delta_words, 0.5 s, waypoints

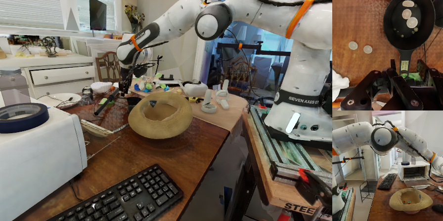R -233 346 973, -15 98 9, -23 5 -97, 43. Camera 414, 3 42 91, 100 -7 0

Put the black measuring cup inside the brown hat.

R left 7 down 27 away 2 tipaway 1 ccw 1 tipleft 1 close 1
